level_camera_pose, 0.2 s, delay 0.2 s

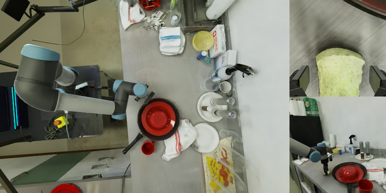R -25 1020 77, 0 100 0, -59 0 -80, 68. Camera 1046, 0 100 6, 100 0 0
R494755269500600500441500420068

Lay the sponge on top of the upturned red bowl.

R494756269500600500440500420009
